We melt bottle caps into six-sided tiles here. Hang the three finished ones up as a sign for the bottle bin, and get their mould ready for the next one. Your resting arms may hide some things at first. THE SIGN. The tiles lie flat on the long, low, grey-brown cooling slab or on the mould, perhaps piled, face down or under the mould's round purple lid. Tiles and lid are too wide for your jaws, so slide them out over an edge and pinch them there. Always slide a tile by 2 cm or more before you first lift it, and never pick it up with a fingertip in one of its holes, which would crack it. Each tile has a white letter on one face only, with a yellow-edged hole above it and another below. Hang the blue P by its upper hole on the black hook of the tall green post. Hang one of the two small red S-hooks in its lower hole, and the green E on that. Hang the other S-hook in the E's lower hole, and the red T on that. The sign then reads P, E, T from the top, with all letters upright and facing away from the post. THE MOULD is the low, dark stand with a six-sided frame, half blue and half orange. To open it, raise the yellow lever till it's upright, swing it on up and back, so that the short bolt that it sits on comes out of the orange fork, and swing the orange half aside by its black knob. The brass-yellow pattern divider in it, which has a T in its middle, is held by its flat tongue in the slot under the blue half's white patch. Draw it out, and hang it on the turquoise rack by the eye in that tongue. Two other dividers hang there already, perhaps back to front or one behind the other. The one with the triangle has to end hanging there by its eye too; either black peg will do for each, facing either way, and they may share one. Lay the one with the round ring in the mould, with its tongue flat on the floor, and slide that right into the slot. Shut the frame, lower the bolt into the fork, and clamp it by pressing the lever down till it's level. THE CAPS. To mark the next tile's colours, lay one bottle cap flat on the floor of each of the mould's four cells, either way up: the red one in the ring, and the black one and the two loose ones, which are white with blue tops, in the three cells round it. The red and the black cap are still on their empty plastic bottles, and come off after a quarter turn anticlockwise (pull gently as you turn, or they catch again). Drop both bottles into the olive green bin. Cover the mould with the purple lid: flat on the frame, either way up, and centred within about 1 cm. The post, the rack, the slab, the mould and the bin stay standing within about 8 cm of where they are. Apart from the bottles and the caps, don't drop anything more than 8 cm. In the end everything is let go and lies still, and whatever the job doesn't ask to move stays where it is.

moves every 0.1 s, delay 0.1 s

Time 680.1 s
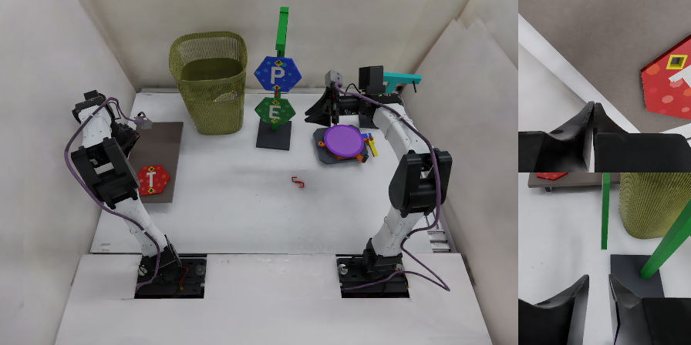C560 R532677399404527510509498600022 L384713391509598518579504439000

R501554476493499469500
R503554477493500469500
R504552478494500469500
R504550478495500469500
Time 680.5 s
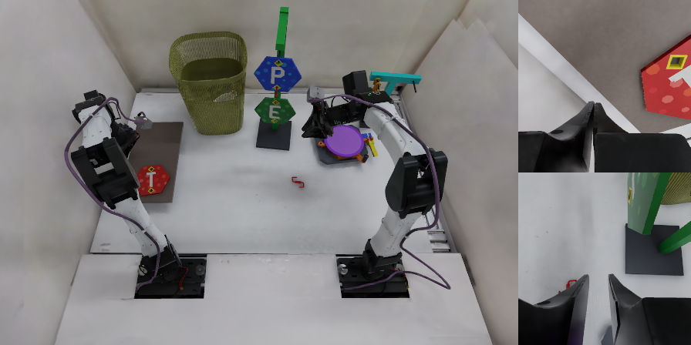C560 R532687393413549507507500600022 L384713391509598518579504439000

R505549477495500468500
R507550476495500468500
R508550475495501468495
R510550476495501468495
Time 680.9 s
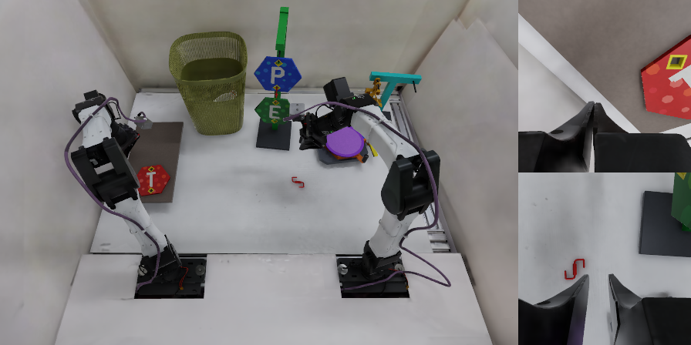C560 R531699387432573504505499600021 L384713391509598518579504439000

R510549476495502468500
R511548477495502468500
R511550476494503467500
R512553476493504467500
